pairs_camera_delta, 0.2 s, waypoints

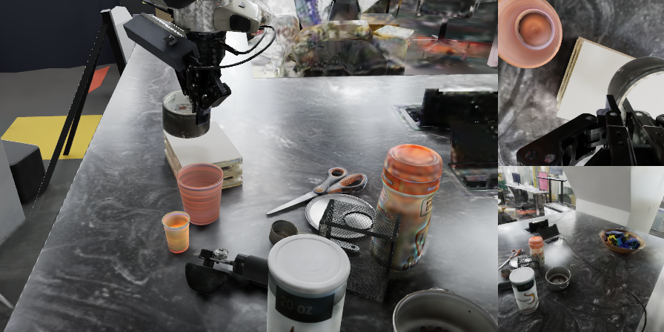R -85 -86 831, -9 78 62, -65 -52 56, 7. Camera 494, 0 -85 -52

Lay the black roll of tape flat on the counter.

position x=-26 y=+22 z=-64 rotation rx=-1.7 ry=-0.2 rz=-1.3 grip=-7
